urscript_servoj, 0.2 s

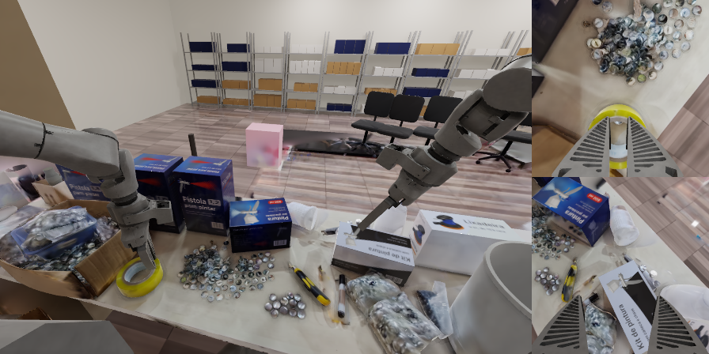R joints 3 -82 -80 -119 80 -76 14, 246 -292 223, 26 22 -94, 64 -77 0, 119. L joints -31 62 144 -104 -45 45 -39, 209 372 71, 1 0 -100, -93 -38 -1, 28. Base. Camera -229 25 635, 86 -1 -51, 0 -100 1
servoj([0.0580, -1.4383, -1.3996, -2.0745, 1.3972, -1.3285, 0.2476]) # right
rq_move(2) # right
servoj([-0.5376, 1.0779, 2.5071, -1.8192, -0.7922, 0.7911, -0.6835]) # left
rq_move(195) # left
set_base([0.000, 0.000, 0.0000])

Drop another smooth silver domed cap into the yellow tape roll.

servoj([-0.5160, 1.0275, 2.4557, -1.8367, -0.8527, 0.8398, -0.6527]) # left
rq_move(206) # left
set_base([0.000, 0.000, -0.0007])
